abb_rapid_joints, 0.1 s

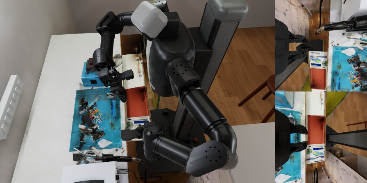R joints -74 -29 98 -110 4 -10 82, 222 -16 92, -37 1 -93, 0 100 0, 29. L joints -79 107 -114 -144 126 40 45, 127 276 85, -1 -21 -98, 1 -98 21, 21. Camera 221 716 1107, -6 -61 -79, -100 9 0
T_ROB_R: MoveAbsJ [-73.5,-29.4,98.4,-109.6,3.6,-9.8,82.5], vmax, fine, tool0;
T_ROB_R: g_MoveTo 29.3;
T_ROB_L: MoveAbsJ [-78.8,107.2,-113.9,-144.3,126.5,40.1,44.6], vmax, fine, tool0;
T_ROB_L: g_MoveTo 21.4;

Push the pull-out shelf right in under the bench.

T_ROB_R: MoveAbsJ [-73.7,-29.6,98.4,-109.4,3.2,-10.2,82.7], vmax, fine, tool0;
T_ROB_R: g_MoveTo 29.7;
T_ROB_L: g_MoveTo 21.1;
